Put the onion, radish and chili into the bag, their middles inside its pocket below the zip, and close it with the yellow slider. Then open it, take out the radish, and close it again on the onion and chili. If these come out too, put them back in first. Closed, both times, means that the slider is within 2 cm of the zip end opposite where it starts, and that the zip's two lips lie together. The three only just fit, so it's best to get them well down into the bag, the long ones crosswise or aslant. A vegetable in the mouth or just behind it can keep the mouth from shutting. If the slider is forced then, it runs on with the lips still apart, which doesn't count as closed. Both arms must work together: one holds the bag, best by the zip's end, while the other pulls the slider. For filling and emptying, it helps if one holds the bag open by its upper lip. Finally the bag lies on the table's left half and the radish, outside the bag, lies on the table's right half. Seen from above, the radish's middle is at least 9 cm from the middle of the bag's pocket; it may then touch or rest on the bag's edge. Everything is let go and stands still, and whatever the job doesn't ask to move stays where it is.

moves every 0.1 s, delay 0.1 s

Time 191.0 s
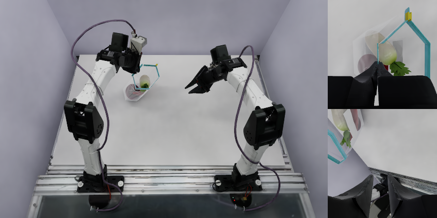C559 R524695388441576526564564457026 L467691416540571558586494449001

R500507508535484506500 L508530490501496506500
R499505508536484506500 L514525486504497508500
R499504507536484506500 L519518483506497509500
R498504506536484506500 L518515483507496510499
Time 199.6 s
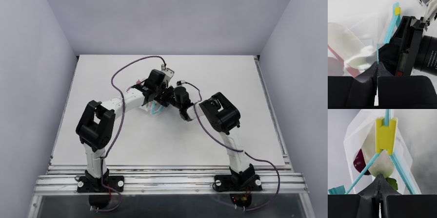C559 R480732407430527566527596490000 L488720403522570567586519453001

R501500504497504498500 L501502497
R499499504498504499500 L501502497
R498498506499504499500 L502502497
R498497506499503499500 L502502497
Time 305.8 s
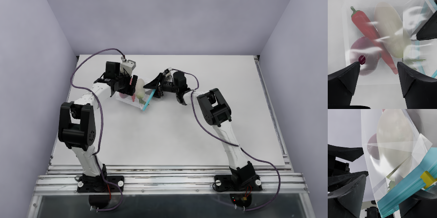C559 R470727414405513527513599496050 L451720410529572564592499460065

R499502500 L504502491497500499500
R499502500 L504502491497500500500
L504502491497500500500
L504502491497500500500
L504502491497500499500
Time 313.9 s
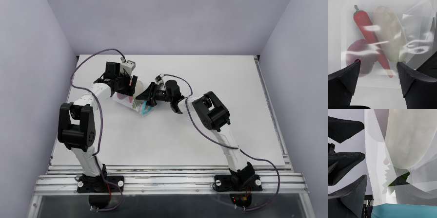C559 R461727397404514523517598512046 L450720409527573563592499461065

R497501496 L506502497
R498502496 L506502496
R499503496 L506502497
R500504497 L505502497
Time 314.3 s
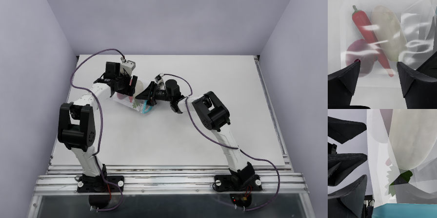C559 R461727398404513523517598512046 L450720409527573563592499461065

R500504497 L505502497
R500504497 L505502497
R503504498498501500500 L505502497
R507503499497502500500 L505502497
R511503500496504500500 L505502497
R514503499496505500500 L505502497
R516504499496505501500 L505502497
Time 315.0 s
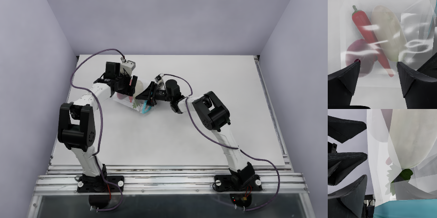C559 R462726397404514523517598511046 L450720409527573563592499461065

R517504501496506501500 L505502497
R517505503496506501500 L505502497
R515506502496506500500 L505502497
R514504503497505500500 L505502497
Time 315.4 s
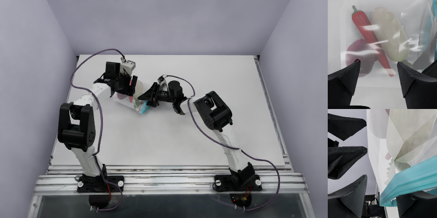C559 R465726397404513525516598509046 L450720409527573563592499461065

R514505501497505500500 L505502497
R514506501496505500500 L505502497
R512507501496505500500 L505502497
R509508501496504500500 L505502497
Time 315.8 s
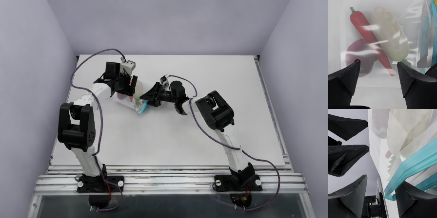C559 R467726397405513527516598508046 L450720409527573563592499461065

R507507501497504500500 L505502497
R506508500497503500500 L505502497
R506509500497503499500 L505502497
R506509500497503499500 L505502497
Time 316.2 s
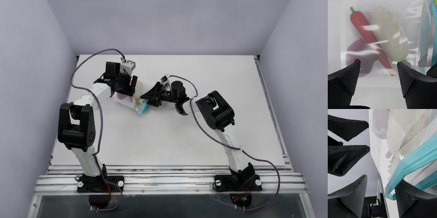C559 R468725397405512527515599508046 L450720409527573563592499461065

R506508500497503499500 L505502496
R504505501498502500500 L505502497
R502500502 L505502497
R500498501 L505502497
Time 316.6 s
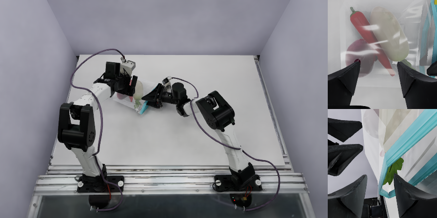C559 R469728397406514530516599505046 L450720409527573563592499461065

L505502497
L505502497
L505502497
L505502497
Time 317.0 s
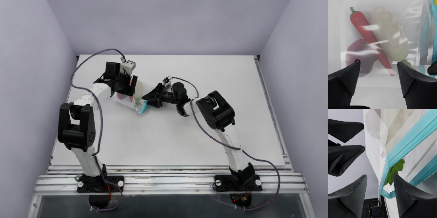C559 R469727397406514530516599505046 L450720409527573563592499461065

L505502497
R497498497499500500506 L505502497
R495496495498499501506 L505502497
R493494494497499502511 L505502497
R492493494496499502507 L505502497
R490493492496499502510 L505502497
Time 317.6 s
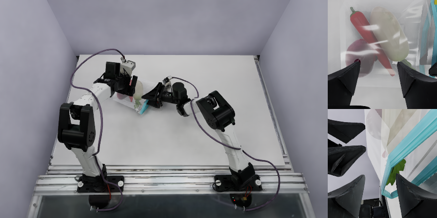C559 R469726397406513530515599503057 L450720409527573563592499461065

R488492491497498502506 L505502497
R489493492498498502500 L505502497
R489494493498498502500 L505502497
R489494494498498501500 L505502497
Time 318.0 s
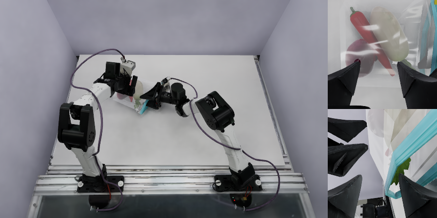C559 R467726396405513529514599500063 L450720409527573563592499461065

R489494495 L506502497
R488493495499497501507 L505502497
R486493496499497501507 L505502497
R488493497499497501505 L505502497
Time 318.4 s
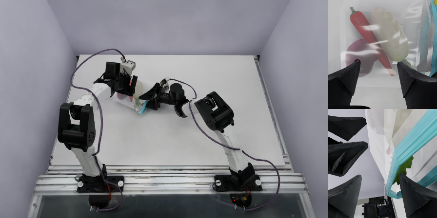C559 R466725394405512528513599499069 L450720409527573563592499461065

R489495498 L505502497
R492500497 L505502497
R493501497 L505502497
R493501497 L505502497
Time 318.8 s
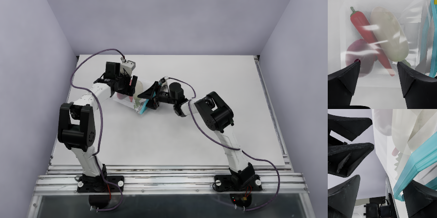C559 R465723395404511527511599499069 L450720409527573563592499461065

R493502497 L505502497
R494502497 L505502497
R496503497 L505502497
R499505498 L505502497
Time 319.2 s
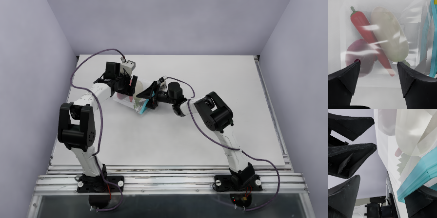C559 R463722394404511526511599499069 L450720409527573563592499461065

R501505500 L505502497
R501504500 L505502497
R501503500 L505502497
R501503500 L505502497
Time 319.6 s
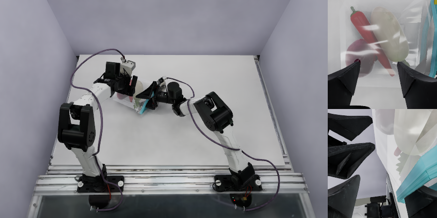C559 R463723394404512525512599498069 L450720409527573563592499461065

R501503500 L505502497
R501503500 L505502497
R501503501 L505502497
R501503501 L505502497
R501503501 L505502497
R500503501 L505502497
R500503501 L505502497
R500502500 L505502497
R500503500 L504502498499501499500
R500502500 L502501499500500498500
L501500500
L499500501501499497500
L499496501501499497500
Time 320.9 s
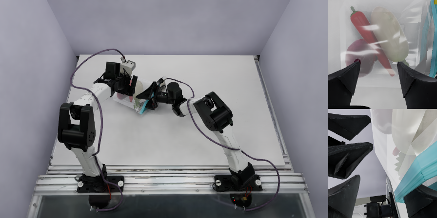C559 R463723394404512525512599498069 L450720409527573563592499461065

L499492501501499496500
L496484497501499496500
L494477492501500496500
L493470484501500498500
L491463478503500499500
L491464477508500505500
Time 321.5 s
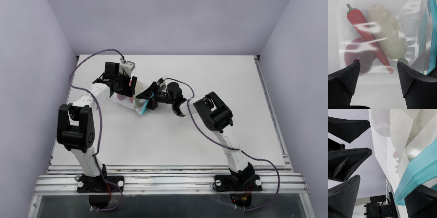C559 R463723394404512525512599498069 L450720405529575559592496461065

L493466483514501510500
L496465495522502516500
L499458509531503520500
L501454517537503522494
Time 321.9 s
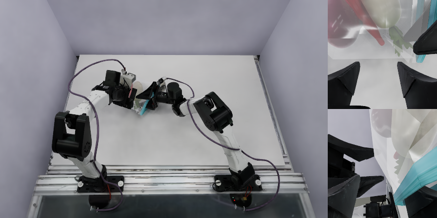C559 R463723394404512525512599498069 L450726387523584549590500457065

L500451524541503523494
L499449528544502522493
L500446531544502521500
L501444531545501520500
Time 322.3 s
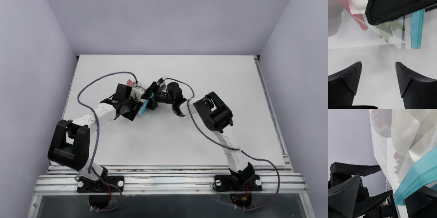C559 R463723394404512525512599498069 L452731379510582556582526448058

L503442532545500519500
L505442530545500518500
L506442528544500517500
L507441526544500516493
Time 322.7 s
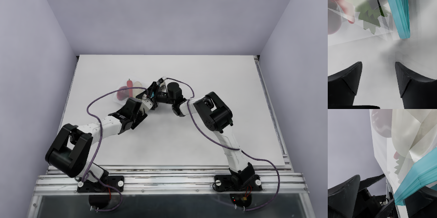C559 R463723394404512525512599498069 L452735374498573568566552446058

L509440525544499514493
L511440523544499513493
L512443520543498512500
L512446517541498511500
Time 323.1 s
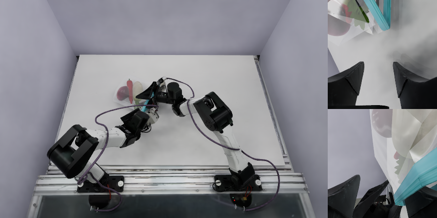C559 R463723394404512525512599498069 L454736371492558581544575451049

L512447513540497510500
L514447513539497508495
L515448511539496506495
L516453514535495500500
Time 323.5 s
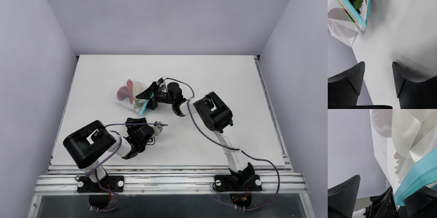C559 R463723394404512525512599498069 L456738368488541590518590461045

L515456516532494494500
L515457517527494489500
L514461517523495485500
L514464517520495484500
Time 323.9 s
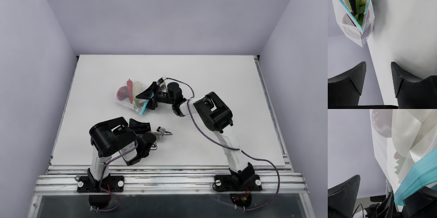C559 R463723394404512525512599498069 L457737369486528595508596473044

L514468517518495483500
L515471517516496483500
L516475517514496483500
L517478518513497483500
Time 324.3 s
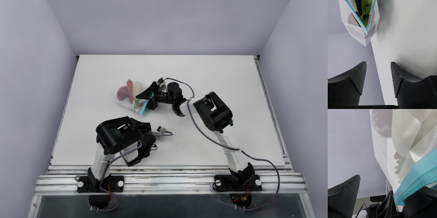C559 R463723394404512525512599498069 L457736370484523596508597478043

L517478517513497483500
L517478516512498483500
L517479515511499482500
L517479515511500482500
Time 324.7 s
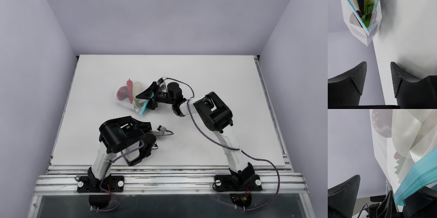C559 R463723394404512525512599498069 L457736370482521596508598480042

L517479515511500482500
L517479515511500482500
L517480515510499482500
L517480515510499482500
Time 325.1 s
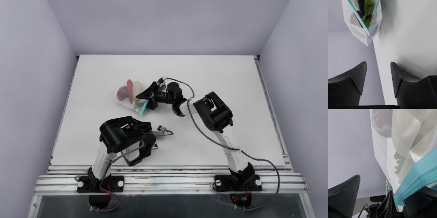C559 R463723394404512525512599498069 L457736370482521596508598480042

L517480514510499483500
L517480515510499483500
L517480515510499482500
L516480515510499482500
L516480515510499482500
L516480515510499482500
L500500500500500500500
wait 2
L500498502
L500498503502498496500
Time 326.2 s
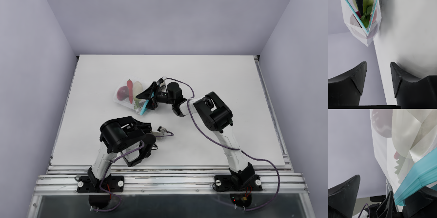C559 R463723394404512525512599498069 L457736370483521596506598479042

L500498502502498496500
L500493502502498496500
L499488502502498496500
L499484503502498495500
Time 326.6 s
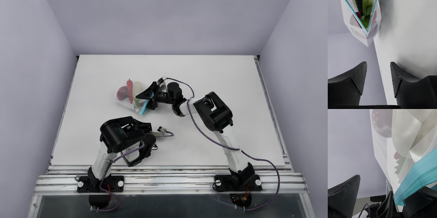C559 R463723394404512525512599498069 L457736370483522596505598479042

L500480503503498494500
L503477507505497493500
L506475509507497492500
L509474512509497489500
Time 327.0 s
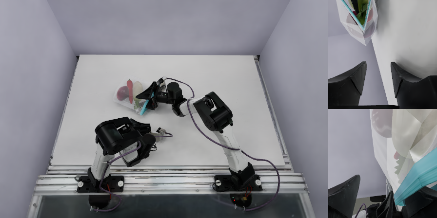C559 R463723394404512525512599498069 L456737369484526595504597474043

L511473515511497487500
L513472517513496485500
L516471518514496483500
L517471518515496482500
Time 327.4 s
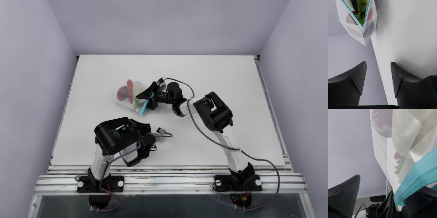C559 R463723394404512525512599498069 L456737369484526595504597475043

L518470519515496481500
L519470520516497479500
L519470520516497479500
L519471519515498479500
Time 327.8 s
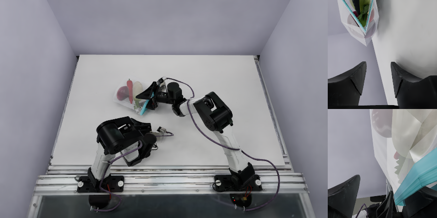C559 R463723394404512525512599498069 L457737370483523596505597477043

L518471518514498479500
L517472517514498480500
L517472517514498480500
L517472517513498480500
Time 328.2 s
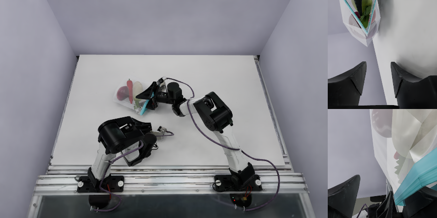C559 R463723394404512525512599498069 L458736370484522596507597479043

L514473515512498482500
L508475511511497486500
L501477506509497490500
L500480504508497492500
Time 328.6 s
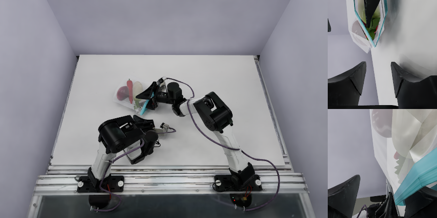C559 R463723394404512525512599498069 L462734374487519597518597483044

L499483502507497494500
L498489501505498497500
L498495500502498499500
L498498500
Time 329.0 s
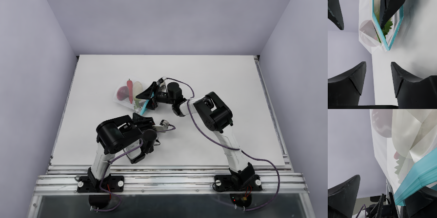C559 R463723394404512525512599498069 L462730374486514598525596490044

hold
hold
L500503499
L500503499
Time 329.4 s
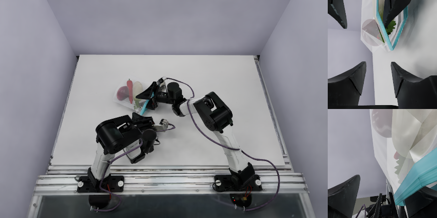C559 R463723394404512525512599498069 L462729374485513598525596491044

L500503499
L500503500
hold
hold
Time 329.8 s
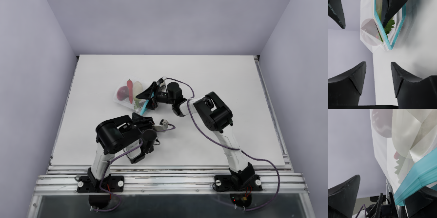C559 R463723394404512525512599498069 L462730374485514598524597490044

hold
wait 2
L503501502
L505502504
L506504505500500500496
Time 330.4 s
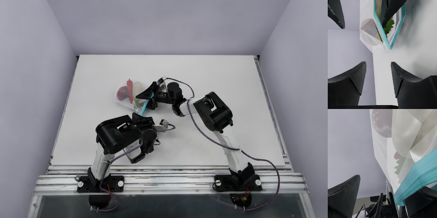C559 R463723394404512525512599498069 L462729375485514598524596490044

L505506505
L504509506
L504511506498500503500
L504511507498500503500
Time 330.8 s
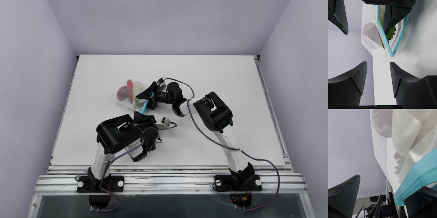C559 R463723394404512525512599498069 L464729377485513598526596491040

L505511508498501503500
L504511508498501503500
L504510509498501503500
L504510506498501503500
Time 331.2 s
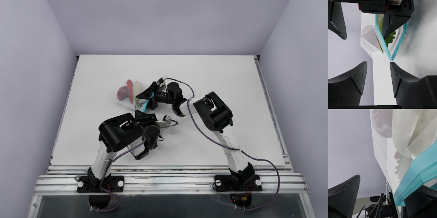C559 R463723394404512525512599498069 L465729379483513598526596492040

L504509507498502502500
L504510507497502503500
L504510506497502503500
L505510507497502503500
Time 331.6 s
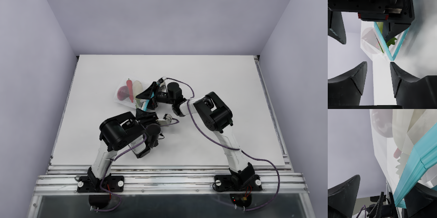C559 R463723394404512525512599498069 L466729382483512598526596492040

L505511507498502503500
L504511505498502502500
L502511503498502502500
L502509501498502502500
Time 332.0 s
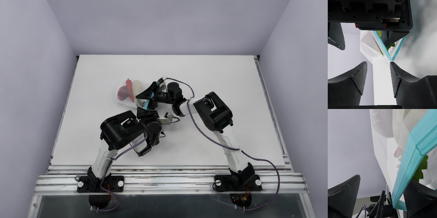C559 R463723394404512525512599498069 L467730383483513598525596492040

L502508501498502502500
L502508501
L501508501
L501508500
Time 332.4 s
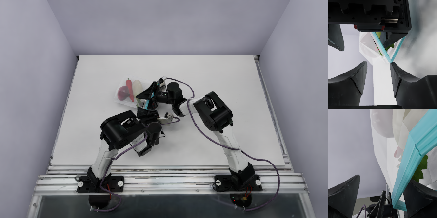C559 R463723394404512525512599498069 L467731384484513598524597491040

L500506500
L500502500
hold
hold
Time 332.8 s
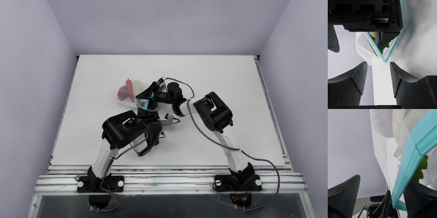C559 R463723394404512525512599498069 L467732384485514598523597489040

hold
L501500499
L502500499
L503501499
L504502499
L505502499
L505503498
L504502498
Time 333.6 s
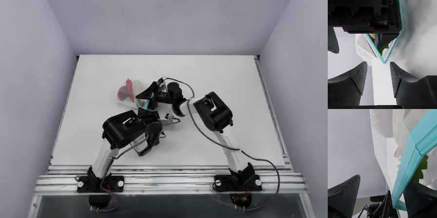C559 R463723394404512525512599498069 L468732384485514598523597489040

L503502498
L502502498
L503501499
L503501501
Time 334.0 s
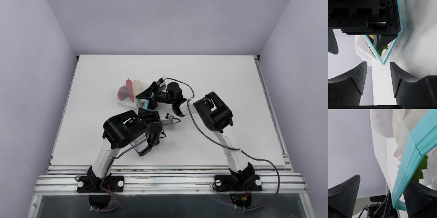C559 R463723394404512525512599498069 L468733384485515598523597489040

L503500502
L503500503
L503500504
L503501504
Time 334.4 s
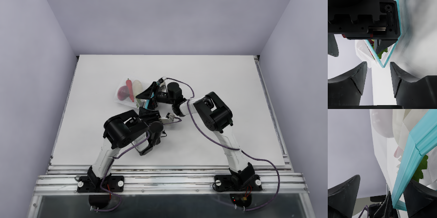C559 R463723394404512525512599498069 L469733385485514598523597490040

L503501504
L502502503
L501502501
hold
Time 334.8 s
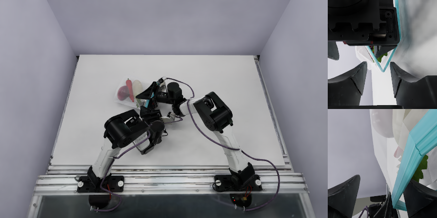C559 R463723394404512525512599498069 L471733386485514598524597490040

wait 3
L500501500500500500492
L500500500500500500492
L500500500500500500494
hold
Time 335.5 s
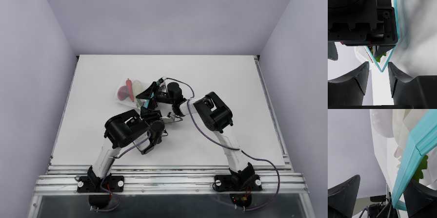C559 R463723394404512525512599498069 L470733386485514598523597489033

hold
hold
L500499500500500500494
L500499500500500500494
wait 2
